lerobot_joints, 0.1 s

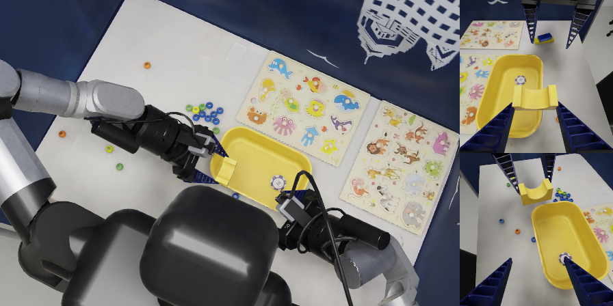R joints -5 -65 23 -136 -77 48 -124, 248 -80 168, 18 75 -64, 97 -23 -1, 78. L joints -78 80 -104 -120 -16 -18 17, 278 62 177, 2 -82 -57, -100 -2 -1, 60. Camera 36 -67 1397, 23 10 -97, 40 -92 0
{"right_j1.pos": -4.9, "right_j2.pos": -64.9, "right_j3.pos": 22.9, "right_j4.pos": -136.5, "right_j5.pos": -76.7, "right_j6.pos": 48.5, "right_j7.pos": -124.3, "right_grip.pos": 75, "left_j1.pos": -78.3, "left_j2.pos": 80.1, "left_j3.pos": -103.9, "left_j4.pos": -119.6, "left_j5.pos": -16.4, "left_j6.pos": -17.9, "left_j7.pos": 16.5, "left_grip.pos": 58}

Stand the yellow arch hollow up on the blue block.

{"right_j1.pos": -12.0, "right_j2.pos": -63.2, "right_j3.pos": 25.5, "right_j4.pos": -133.5, "right_j5.pos": -81.1, "right_j6.pos": 52.6, "right_j7.pos": -127.9, "right_grip.pos": 76, "left_j1.pos": -78.1, "left_j2.pos": 77.9, "left_j3.pos": -103.4, "left_j4.pos": -122.2, "left_j5.pos": -22.2, "left_j6.pos": -13.7, "left_j7.pos": 10.0, "left_grip.pos": 47}
